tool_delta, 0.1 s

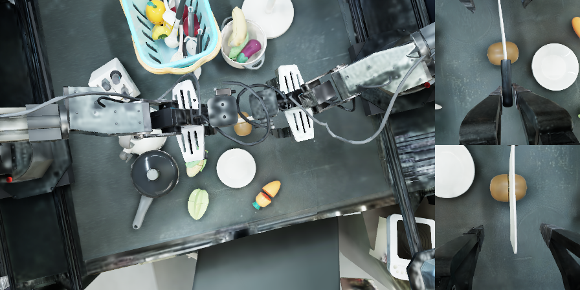R 120 630 105, -39 92 -8, -21 0 98, 66. L -3 606 83, 53 84 8, 16 0 -99, 11. Camera 727, 0 100 6, 100 0 0

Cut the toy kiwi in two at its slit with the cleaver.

R500500501500500501500 L496496504501499499489
